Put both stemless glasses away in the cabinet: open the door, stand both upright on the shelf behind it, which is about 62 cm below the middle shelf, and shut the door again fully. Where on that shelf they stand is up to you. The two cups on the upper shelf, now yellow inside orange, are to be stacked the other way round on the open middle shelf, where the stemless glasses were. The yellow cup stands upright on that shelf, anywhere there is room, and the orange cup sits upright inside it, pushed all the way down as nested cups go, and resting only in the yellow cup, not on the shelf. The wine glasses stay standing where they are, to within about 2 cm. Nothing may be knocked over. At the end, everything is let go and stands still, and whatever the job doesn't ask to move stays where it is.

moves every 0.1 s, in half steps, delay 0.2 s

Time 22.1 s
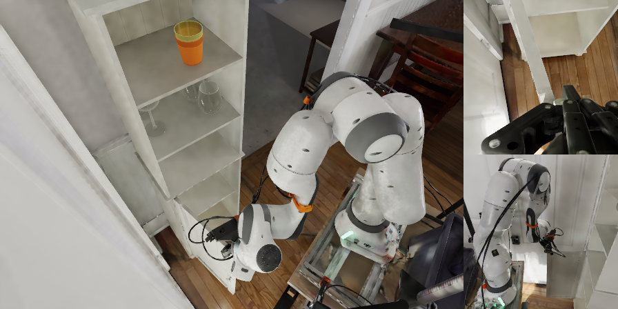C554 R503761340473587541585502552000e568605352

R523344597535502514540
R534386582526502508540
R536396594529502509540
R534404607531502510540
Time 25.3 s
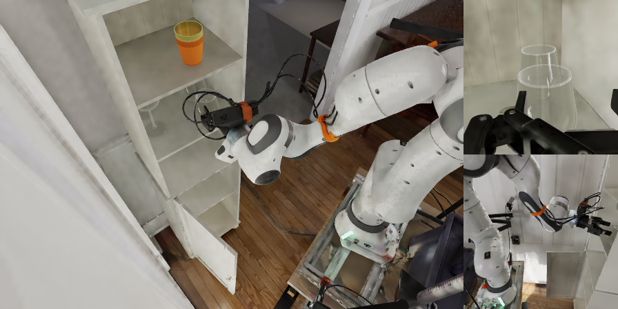C554 R490667425459512590591503541087e612589352

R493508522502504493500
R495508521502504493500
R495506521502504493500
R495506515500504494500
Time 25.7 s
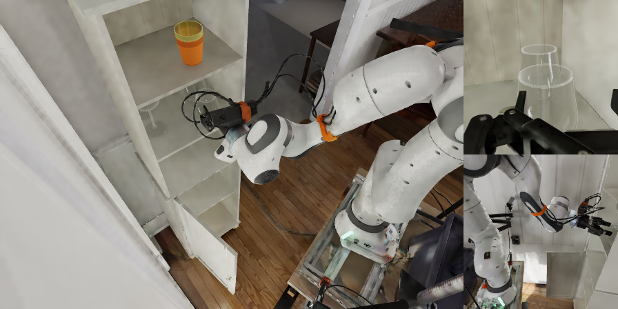C554 R490667426459512590591502541087e611589352

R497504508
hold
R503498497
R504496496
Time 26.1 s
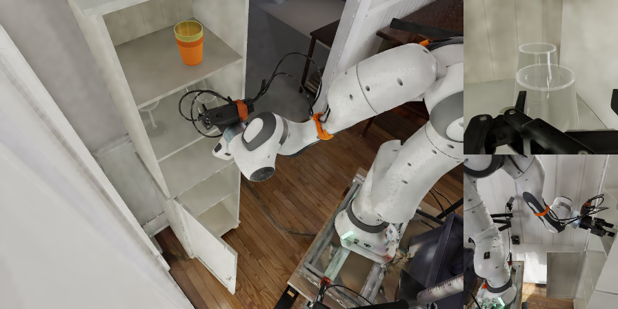C554 R489668429460513591592499540087e609589353

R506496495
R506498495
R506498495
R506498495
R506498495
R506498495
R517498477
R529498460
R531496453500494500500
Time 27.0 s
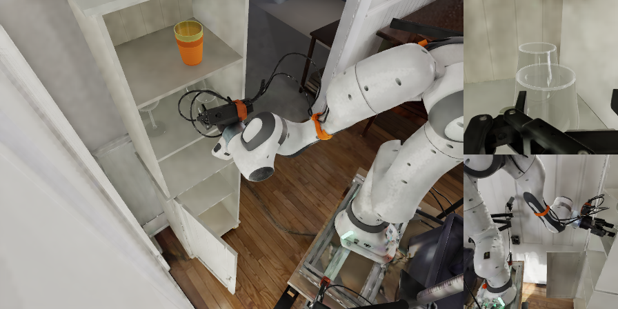C554 R489669429461513591592499539087e609589353

R531494453501490501500
R523492466501484501500
R513492475500478500500
R498492480499472501500
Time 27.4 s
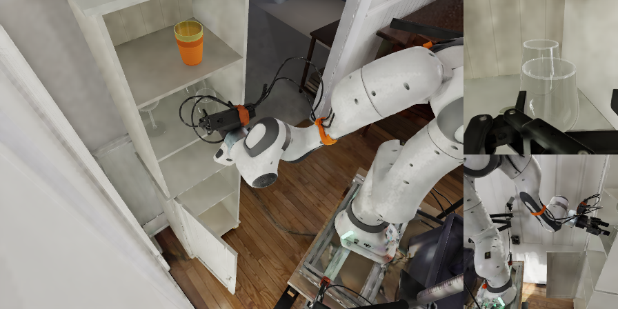C554 R490668423459514590591499541087e611589352

R491494484499468501500
R496496493499476501500
R504500499497484503500
R507504499498490504500
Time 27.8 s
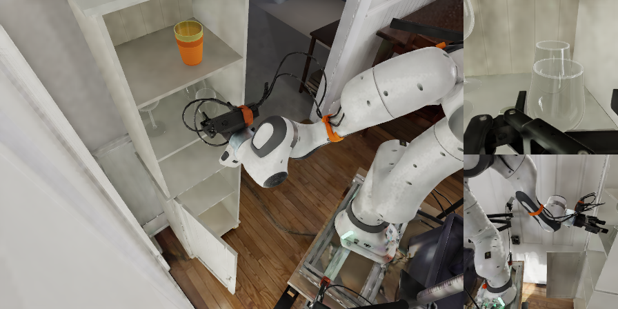C554 R489667420451514586587498550087e616589350

R507504499498492504500
R507504499498492504500
R506504500498492504500
R496502520500494503500
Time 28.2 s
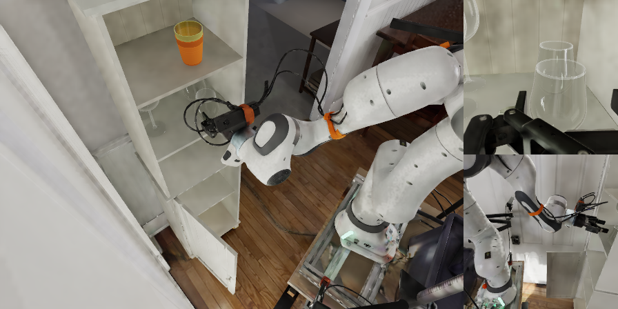C554 R489667419449514585585498552087e617589350

R485500537
R472498550
R461500552
R457502542
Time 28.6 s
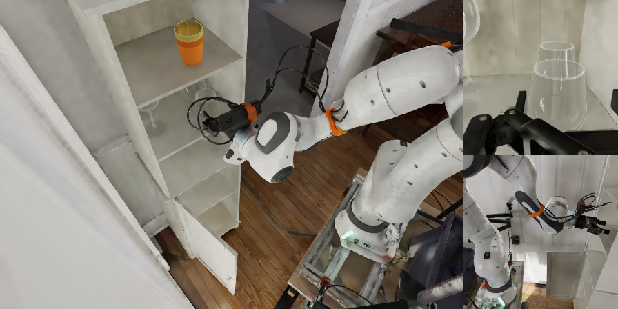C554 R489667422446513583584499554087e617589351

R450510540
R449514536
R449516536
R453516532
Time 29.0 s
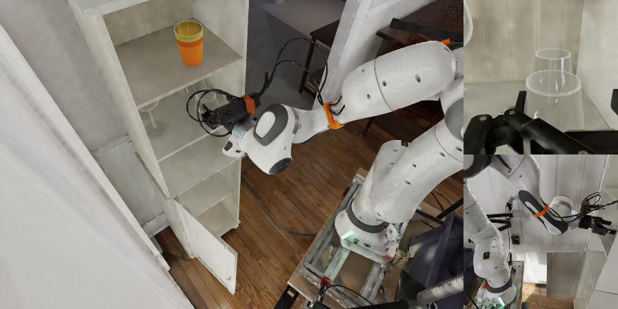C554 R488665427446512583584499554087e616589352

R456516529
R458514525
R458514525
R459512526
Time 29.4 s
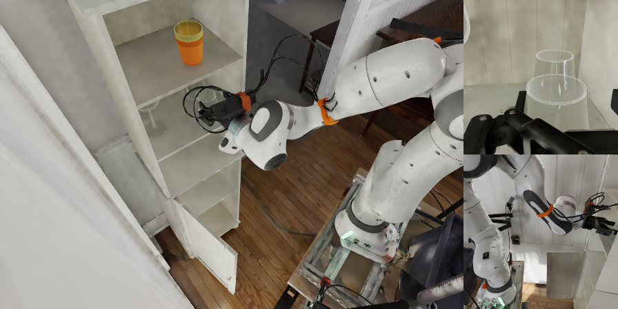C554 R485666431446513583584499554087e612589354

R459514526
R462514524
R465514518
R467514514
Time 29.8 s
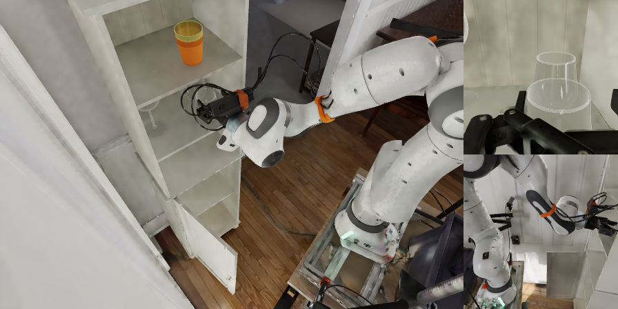C554 R484665433446513583584499554087e610589355

R470514511
R471514510
R474514510
R480512507
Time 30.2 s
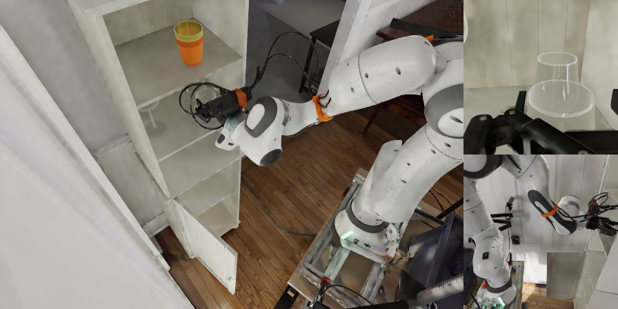C554 R482666434446513583584499554087e609589355

R488508505
R496502501
R503496497
R506494497
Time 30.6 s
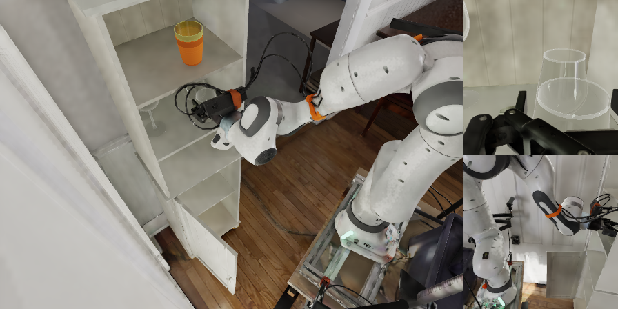C554 R479668435446514583584499555087e605590357

R507494496
R507494496
R507494496
R507494496
R507494496
R507494496
R507496496
R507498496
R507500496
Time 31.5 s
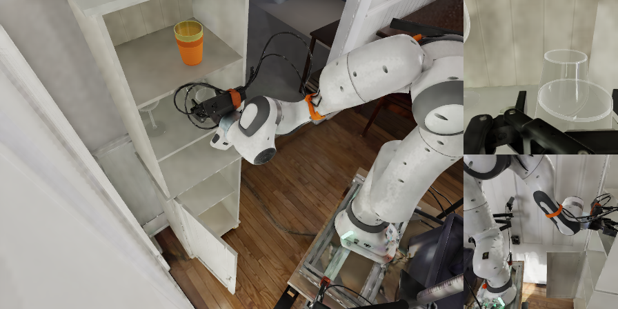C554 R479667435446513583584499555087e605590357

R506502497
R504502499
hold
hold
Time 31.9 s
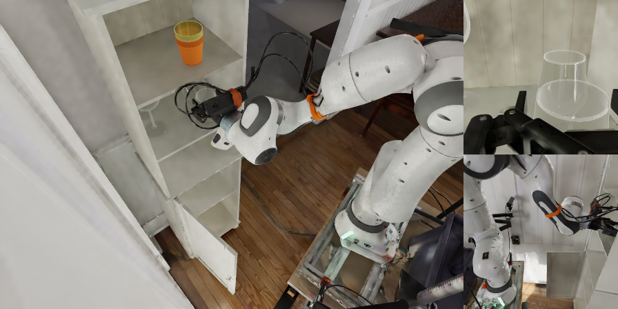C554 R479667435446513583584499555087e606589357

hold
hold
R499500501500500500460
R499500501500500500460
R499500501500500500460
